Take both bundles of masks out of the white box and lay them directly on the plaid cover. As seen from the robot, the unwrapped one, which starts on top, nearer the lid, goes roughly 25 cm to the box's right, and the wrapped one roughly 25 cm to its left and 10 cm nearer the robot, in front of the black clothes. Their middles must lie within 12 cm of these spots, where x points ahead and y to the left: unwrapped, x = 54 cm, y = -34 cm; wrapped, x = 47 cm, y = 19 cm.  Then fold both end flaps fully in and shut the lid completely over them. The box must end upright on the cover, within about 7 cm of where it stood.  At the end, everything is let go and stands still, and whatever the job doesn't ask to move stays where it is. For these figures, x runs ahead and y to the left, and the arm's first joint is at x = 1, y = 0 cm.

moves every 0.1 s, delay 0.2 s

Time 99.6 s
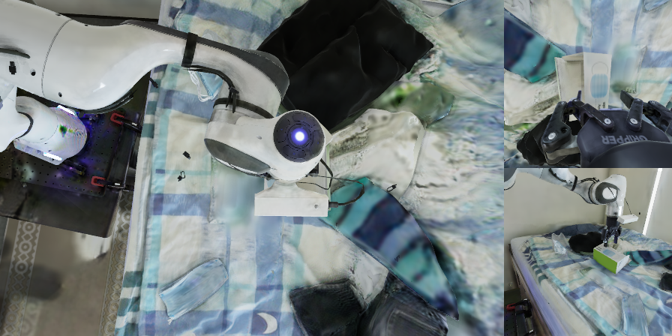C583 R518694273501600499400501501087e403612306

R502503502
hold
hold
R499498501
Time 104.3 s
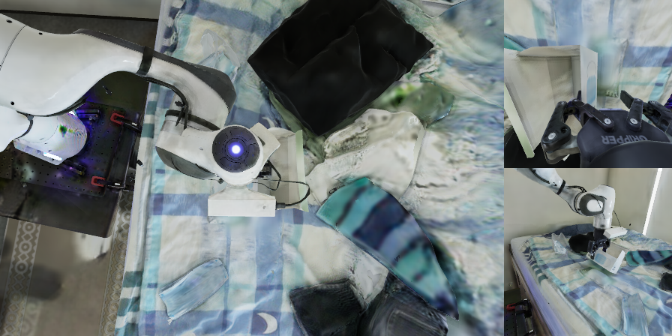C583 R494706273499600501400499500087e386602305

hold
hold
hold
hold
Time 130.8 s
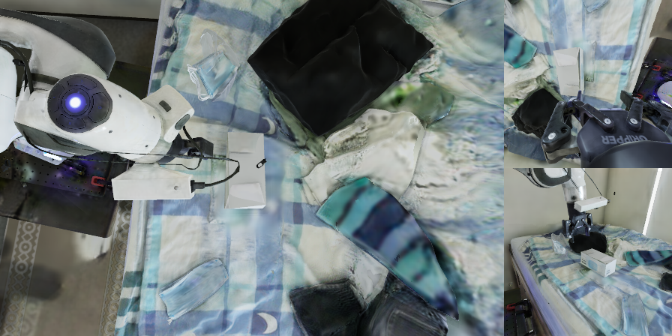C583 R466676279516599500401516500087e339596304

hold
hold
hold
hold
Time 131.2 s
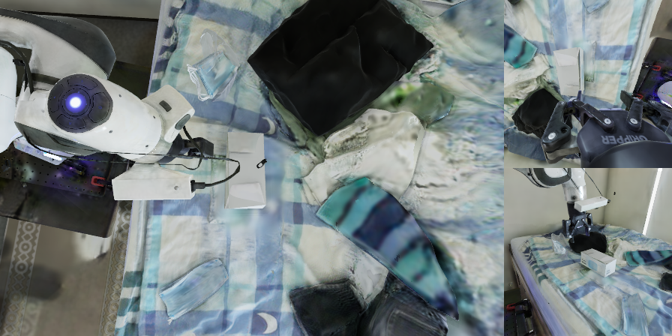C583 R467676279517599500401517500087e339596304

hold
hold
hold
hold
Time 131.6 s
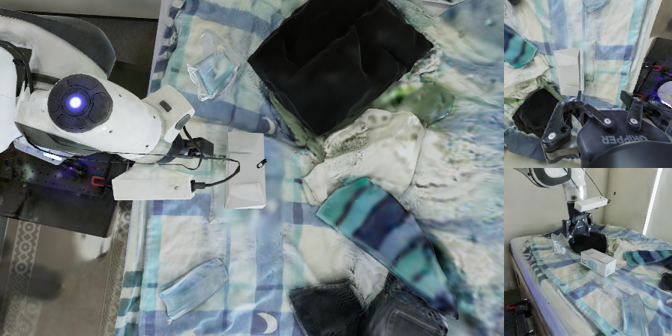C583 R467676279517599500401517500087e339596304

hold
hold
hold
hold
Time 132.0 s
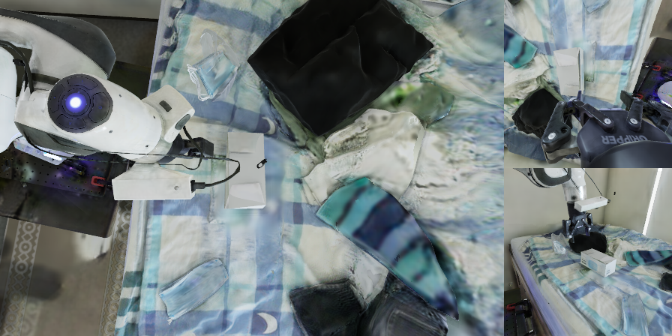C583 R467676279517599500401517500087e339596304

done
